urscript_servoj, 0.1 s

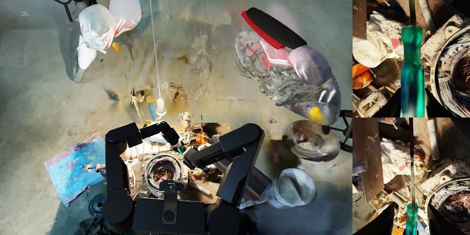R joints -108 22 118 -134 77 58 -69, 308 -115 354, 14 -23 -96, -75 61 -25, 39. L joints 78 -18 -88 79 41 -67 -27, 407 -25 284, -18 -43 -88, -72 67 -18, 26. Camera -107 -27 1446, 54 3 -84, 7 -100 1
servoj([-1.8762, 0.3772, 2.0547, -2.3334, 1.3519, 1.0119, -1.1957]) # right
rq_move(156) # right
servoj([1.3604, -0.3133, -1.5273, 1.3744, 0.7111, -1.1781, -0.4683]) # left
rq_move(188) # left

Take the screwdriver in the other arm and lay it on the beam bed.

servoj([-1.8427, 0.3878, 2.0947, -2.3272, 1.3782, 0.9961, -1.1648]) # right
rq_move(153) # right
rq_move(255) # left
